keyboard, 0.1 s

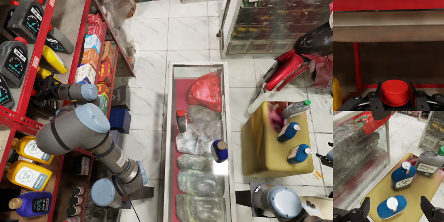R 684 1192 205, -39 77 51, 80 1 60, 88. L -740 880 443, -100 1 4, 4 -1 100, 47. Camera 1246, -9 93 35, 100 10 0

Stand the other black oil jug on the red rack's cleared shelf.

R> x1 L> d1 f1 z40
